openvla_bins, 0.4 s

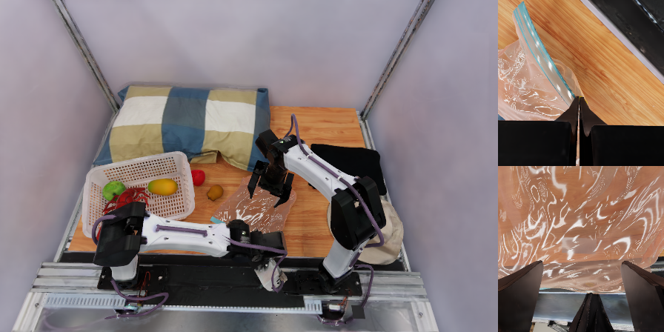R 50 106 882, -17 51 84, 94 35 -2, 80. L 24 236 835, 27 32 91, -77 64 0, 0. Camera 919, 2 -54 -84

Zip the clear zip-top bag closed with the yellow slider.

128 128 128 128 128 128 219 92 115 130 135 104 119 0
